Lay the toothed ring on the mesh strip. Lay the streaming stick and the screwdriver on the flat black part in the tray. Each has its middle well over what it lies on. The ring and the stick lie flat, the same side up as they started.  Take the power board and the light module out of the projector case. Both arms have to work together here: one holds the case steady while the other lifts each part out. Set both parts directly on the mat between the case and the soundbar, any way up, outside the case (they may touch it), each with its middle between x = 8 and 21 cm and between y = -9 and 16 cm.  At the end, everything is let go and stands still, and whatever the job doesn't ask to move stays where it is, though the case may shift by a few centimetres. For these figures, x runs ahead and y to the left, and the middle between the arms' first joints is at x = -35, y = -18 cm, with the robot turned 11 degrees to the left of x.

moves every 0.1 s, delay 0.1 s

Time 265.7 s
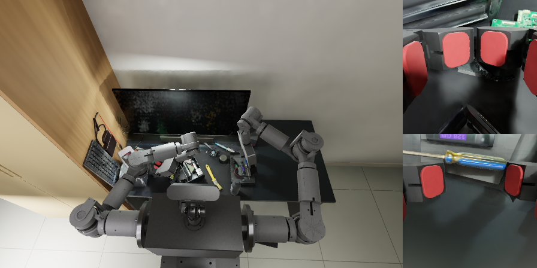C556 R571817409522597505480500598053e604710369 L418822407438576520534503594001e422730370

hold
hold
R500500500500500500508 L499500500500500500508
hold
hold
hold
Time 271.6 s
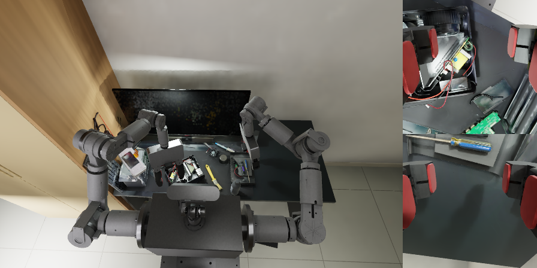C556 R571798409522597505479500598106e603700367 L450802378500598481408492461106e416663348

L503499506501492499500e500498498
L502499502e501500500
hold
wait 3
R480498498500497506460
R459495496499495512460
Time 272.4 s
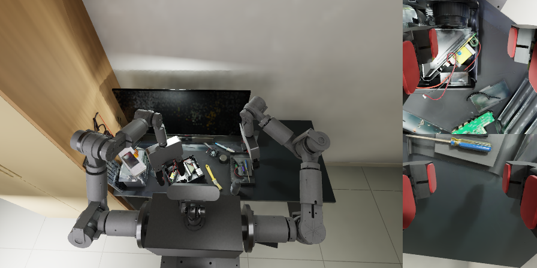C556 R568798408519598505478499598068e603700367 L451801380502598482411493454106e416663347

R446495496498494515460
R440496496498493516460
R438498495498493516491
R438499494498493515481
R438500494498493515500
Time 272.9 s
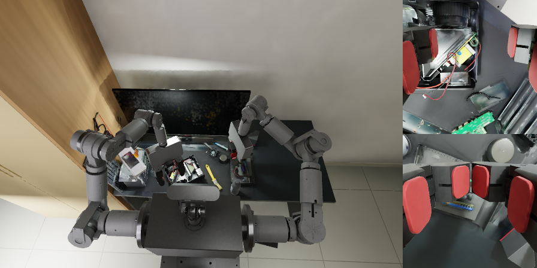C556 R537796406490599503467494594002e602703368 L451801380502598482411493454106e416663347

R438501494498493515500
R438502494498494513500
R438503494498495512500e480509502
R437504493498495510500e476508502
R437505493499496509500
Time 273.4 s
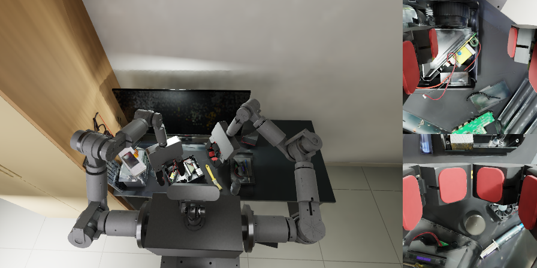C556 R503797404467594497458488590001e594710370 L451801380502598482411493454106e416663347

R438506493499496509500
R438506493499496509500
R445513494499497507500
R453519495499497506500
R475520497499498504500
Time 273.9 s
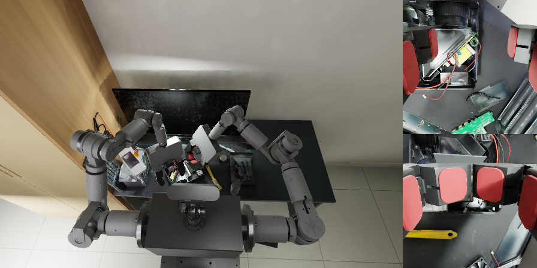C556 R473803402453588493455483588001e580717370 L451801380502598482411493454106e416663347

R494519499
R500510500
hold
hold
hold
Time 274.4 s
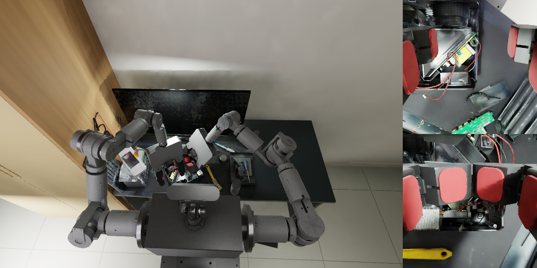C556 R471808401452588492455483587001e577721369 L451801380502598482411493454106e416663347

R500501500
R500502500
R500502500
R500503500
R500503500
R500503500
R500503500
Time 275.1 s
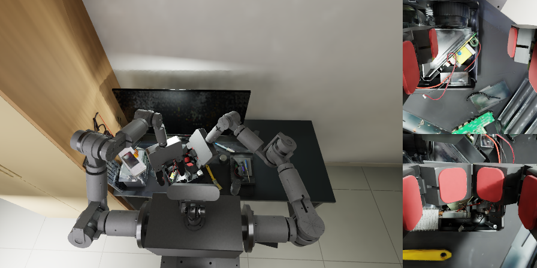C556 R471809401452587493455483588001e577721369 L451801380502598482411493454106e416663347

hold
R500502500
R500502500
R500503500
R500503500
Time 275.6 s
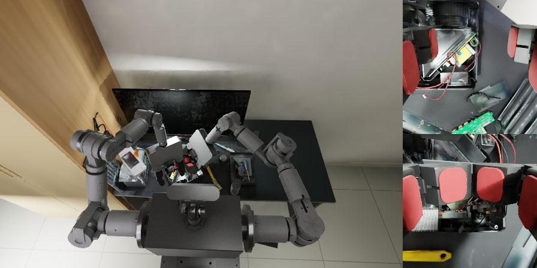C556 R471810402452587493455483588001e577722369 L451801380502598482411493454106e416663347

R500502500
R500502500
R500503500
R500502500
R500502500
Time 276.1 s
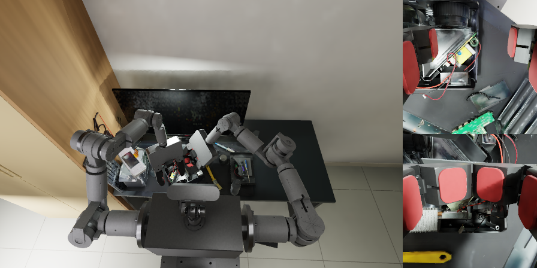C556 R471811402452587493455483588001e577723369 L451801380502598482411493454106e416663347

R500503500
R500503500
R500502500
R500502500
R500503500
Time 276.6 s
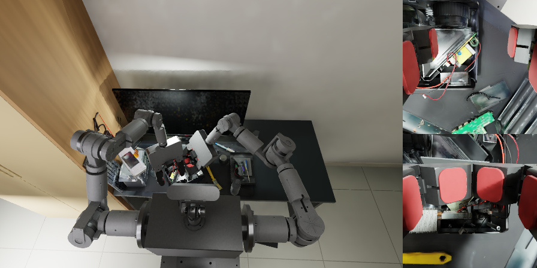C556 R471812402452587493455483588001e577723369 L451801380502598482411493454106e416663347

R500503500
R500502500
R500502500
R500502500
R500503500
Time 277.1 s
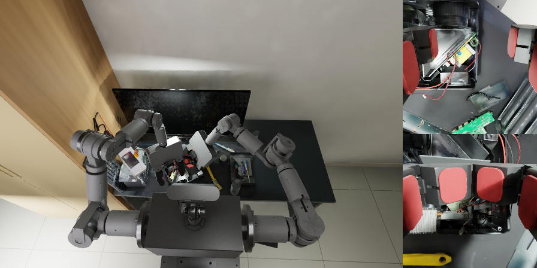C556 R471813402452587493455483588001e577724369 L451801380502598482411493454106e416663347

R500503500
R500503500
R500503500
R500502500
R500500500
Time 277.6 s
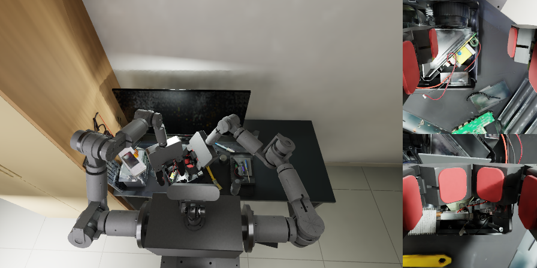C556 R470815401452587493455482587000e577725369 L451801380502598482411493454106e416663347

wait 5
R500501500
hold
hold
hold
R500501500
hold
hold
hold
R500501500
hold
hold
hold
R500501501
L499509499500499500500
L498517497500498500500
R500501500 L498519496500497500500
L499519498
L500516499e492506510
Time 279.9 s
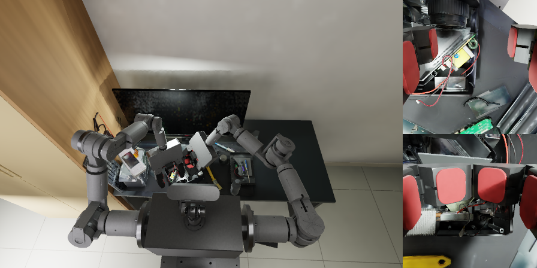C556 R470815401452587493455482587000e578725369 L451808379503598482413494451106e416664348

L500512499e491506510
R500501500 L499509500
L500506500
L500503500
R501501501
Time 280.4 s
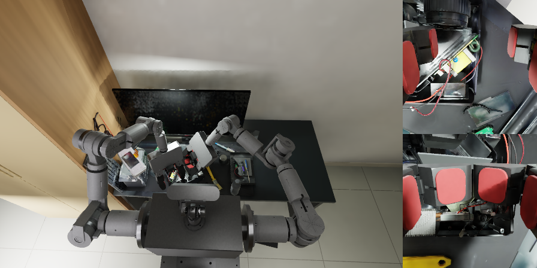C556 R470815401452587493455482587000e578725369 L451813379503598482413494451106e415666351

hold
R500501500
L504501503500499500460
L508502506500499500460
R500501500 L507502504500500500460
R500502500 L506502502500500500460
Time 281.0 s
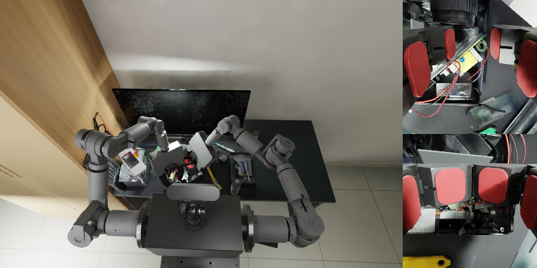C556 R470816401452587493454482587000e577725369 L453814380503598482413494451044e415667352

L503502501500500500465e495505507
L501501500500500500481e492504507
L500502500500500500490
L500502501500500500490
L501502501500500500491
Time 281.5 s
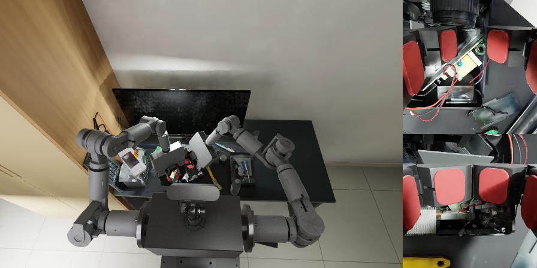C556 R470816401452587493454482587000e578726369 L453815380502598481413493451018e414669354

L501502500
L500502500e494503505
R500501500 Le492503506
L500501500500500500494
L500500500500500500495
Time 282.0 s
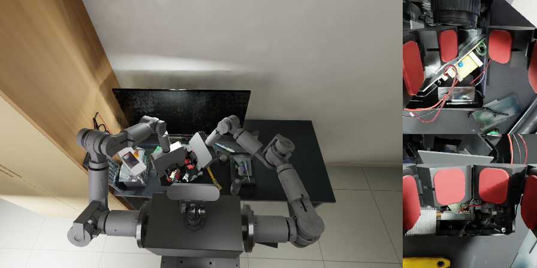C556 R470816401452587493454482587000e577726369 L454815380503598482413493450013e413669355

L500500500500500500495
hold
L500495500500500500540
L500490500500500500540
L498485499500500500540
R500501500 L497482498500500500540
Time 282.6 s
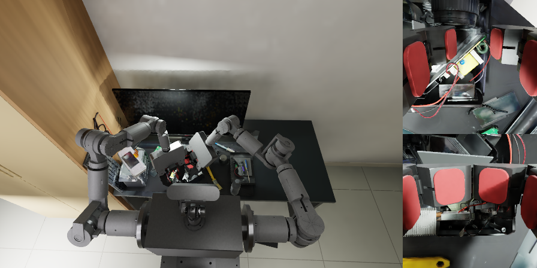C556 R470816402452587493454482587000e577726369 L453812380502598482413493451060e412668354

L496482498500500500540
L496483498500500500524
L497488498500500500508
L498492499e492498500
L499496500e494500502
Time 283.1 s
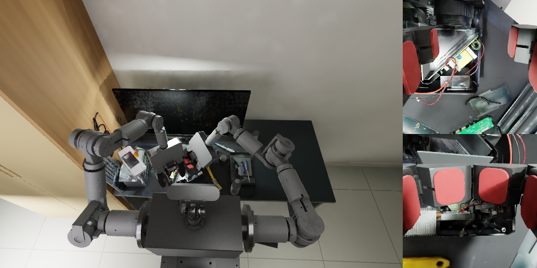C556 R470816402451587493454482587000e577726369 L452804379503598482413493451106e410665352

hold
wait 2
Le500500500
L499500500499503499500e501501501
L499500501499507498500e502502502
L499500502499509498500e503502502
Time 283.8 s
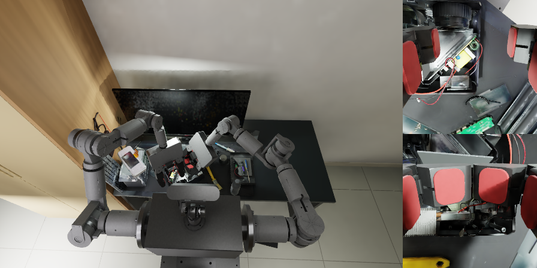C556 R470816402451587493454482587000e577726369 L451804380503598481411494455106e409665352

L499500502499511497500e503503503
L499500503499513496500e503504503
L499500504499514496500e504505504
L499500504498515495500e505505504
L499499504499517494500e505506504
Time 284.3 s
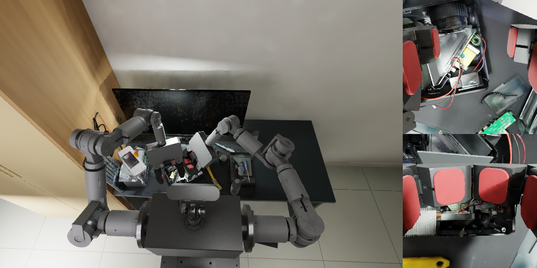C556 R470816402451587493454482587000e577726369 L451804382505597477402500479106e410667354

L500499505499517494500e504505503
L501499506499517494500e505506505
R501500500 L501499505500516494500e504505504
L500499505500515494500e503503502
L500499506500514495500e504504503
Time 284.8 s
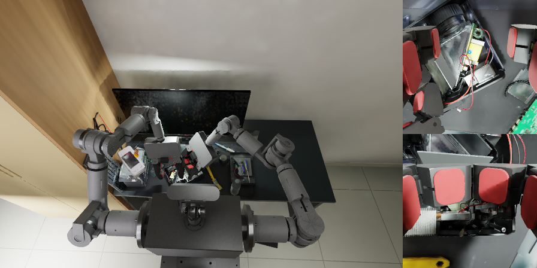C556 R470816402452587493454482587000e577726369 L451803385508596475401511510106e413669356

L501499505501512495500e503503502
L501499503501510496500e502501501
R500501500 L501499503501508497500e502502501
L500499501500505498500e501502501
Le500501501
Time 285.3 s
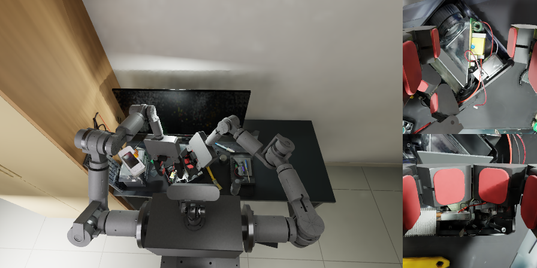C556 R470816402451587493454482587000e577726369 L451803387510596474405517527106e414671357

hold
hold
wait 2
L500508500500498500460
L500515499500497500460
L500515499500498500491
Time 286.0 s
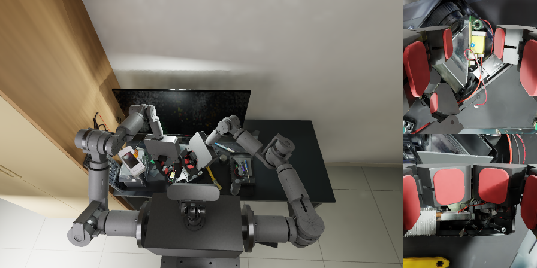C556 R470816402451587493454482587000e577726369 L451806387511596474405517525055e414671357

L500514499
L500511500500500500512
L500508500e493504506
L500506500e491503505
L499505500500500500507
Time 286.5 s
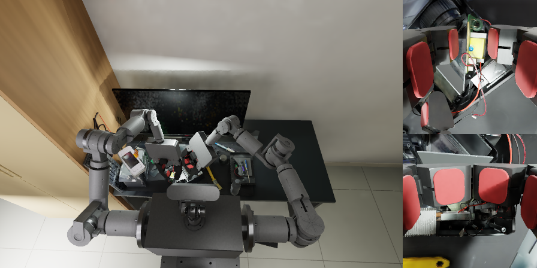C556 R470816402451587493454482587000e577726369 L451811386511596474405518525060e413673359

L499502500
hold
hold
hold
hold
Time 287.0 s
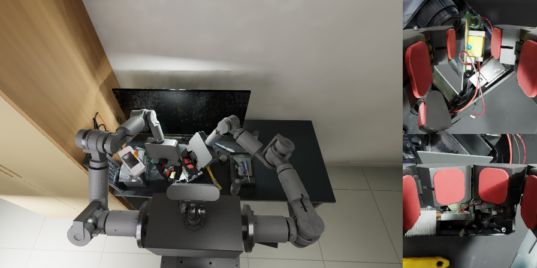C556 R470816402451587493454482587000e577726369 L451811386511596474405518524060e412673360

hold
hold
R500501499
hold
hold
L500500500500500500460
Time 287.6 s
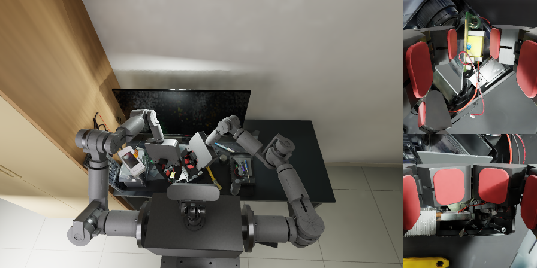C556 R470816402451587493454482587000e578726369 L451811386511596474405518524061e412673360

L500500500500500500460
R501501500 L500500500500499500486
R501501500 L500501500500499500486
R500501500 L500501500
hold
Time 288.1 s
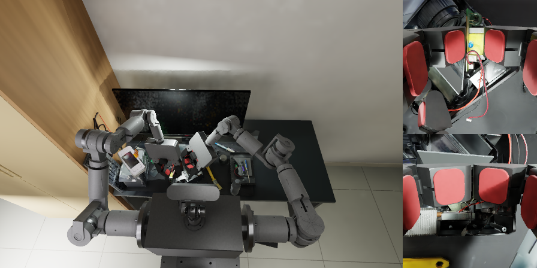C556 R470816402451587493454482587000e578726369 L451812386511596474405518524003e412673360

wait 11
L500497500
L500495500
L500493501
L500492500
L500490500
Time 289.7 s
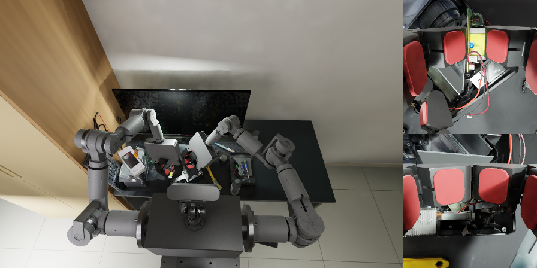C556 R470816402451587493454482587000e578726369 L451809386511596474405518524003e411672359

L500487500
R501500500 L500484500
L500481500e494496498
L500481500e494496498
L500481500
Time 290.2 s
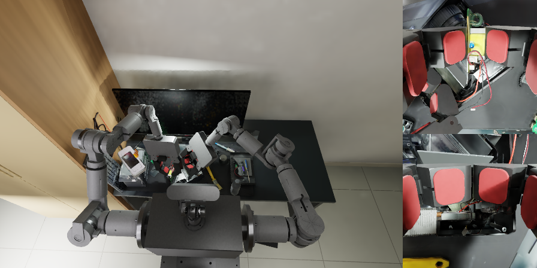C556 R470816402451587493454482587000e578726369 L451801386511596474405518524003e410670357

R500501499 L500485500
L500489500
L500495500
R500501500
hold
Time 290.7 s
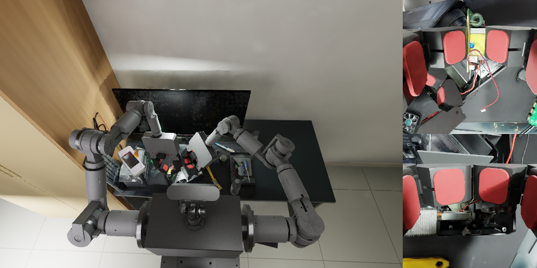C556 R470816402451587493454482587000e578725369 L451796386511596474405518524003e409668356

hold
R505483500498506500500 L499499507500493500498
R509465500495512500500 L498498515500486499498
R514473500494517499500 L498498519501482498498
R516486496493520499500 L498498521501480498498
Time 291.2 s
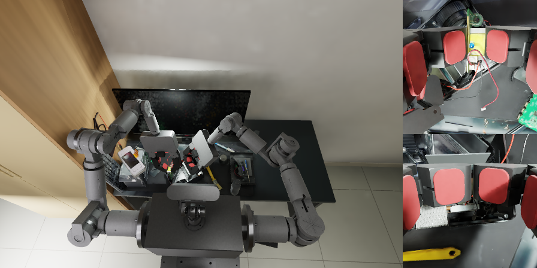C556 R473807401451587495469488594000e584723370 L450795392517596477402519507003e407668356

R517494495492521500500 L498498522501480498498
R518496496492522500500 L498499522501480498498
R518496496492521499500 L499499522501479499498
R518497495491521499500 L499499522501479499498
R517496495492521500500 L499499523501480498498
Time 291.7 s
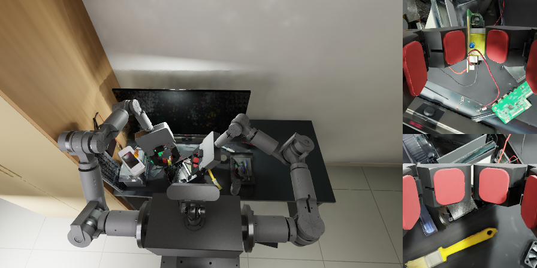C556 R483805398451587501509504599000e598721370 L450795403526596487407521470003e403665355

R517496495492521500500 L499499523501480498498
R517496496492521499500 L500500523501479498498
R517496496492521499500 L501501523502479498498
R516497496492521500500 L502502523502479498498
R516497496492521500500e516486496 L502503524501480498498
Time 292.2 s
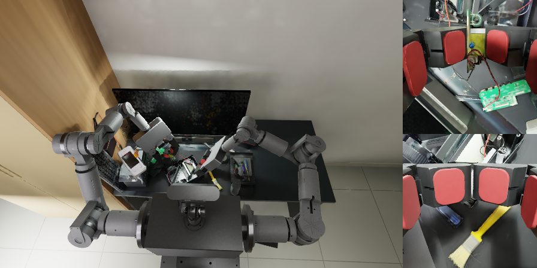C556 R492804395453588507548519586000e608717369 L450795415533595501427526437003e402662352

R513498496492521499500e510484497 L502504524501480498498
R510499497492522499500 L503505524501479498498
R507502498492521500500 L504509525501479498498
R504503499492520500500 L504514525501479499498
R501502500494516499500 L503525518501486499498
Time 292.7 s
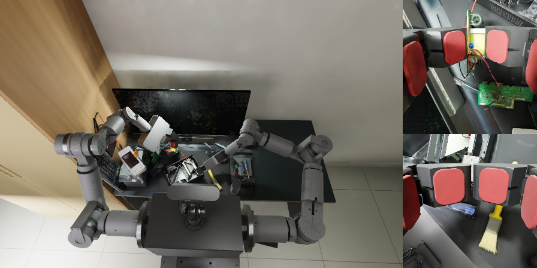C556 R497804394457590511577530556000e611712368 L452799428533593515457529415003e405663352

R500502500496511499500 L502535512501494499498
R499501499498505500500 L500532506
L500525502
L500516501
L500509500
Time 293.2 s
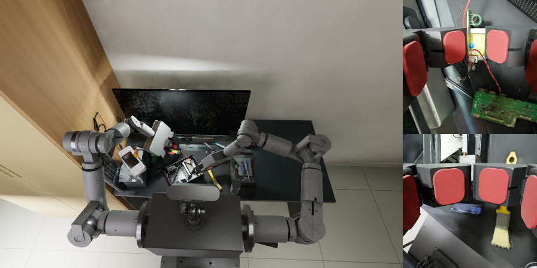C556 R497804393459590512582531548000e610711368 L453814430532593517462529412003e407668357

L500504500
hold
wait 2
L500500501500499500508
hold
hold
